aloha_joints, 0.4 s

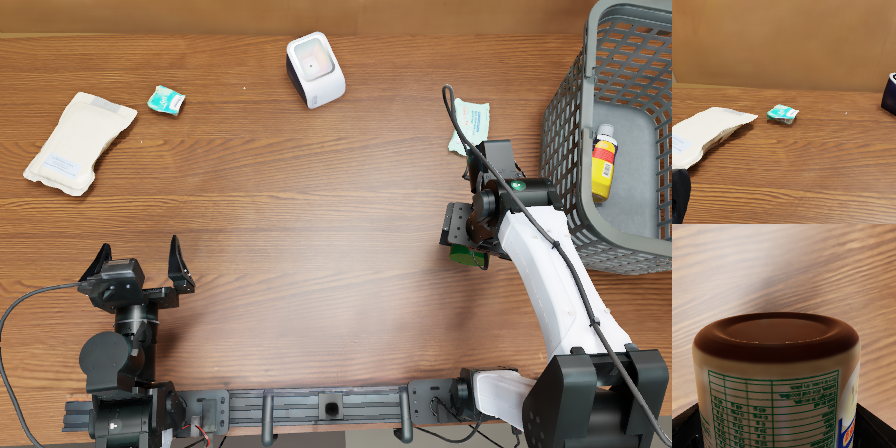R joints 0 84 58 -61 7 17, 260 -270 119, 9 -13 -99, -30 -95 10, 66. L joints 3 1 0 -5 0 -2, 244 259 191, 99 6 -9, 6 -100 3, 98. Camera 50 -2 903, 30 -4 -95, -5 -100 3
[0.056, 0.011, 0.004, -0.089, -0.003, -0.032, 1.00, 0.002, 1.461, 1.014, -1.063, 0.120, 0.291, 0.68]

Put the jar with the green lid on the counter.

[0.056, 0.011, 0.004, -0.089, -0.003, -0.032, 1.00, 0.015, 1.519, 0.903, -0.917, 0.106, 0.235, 0.57]
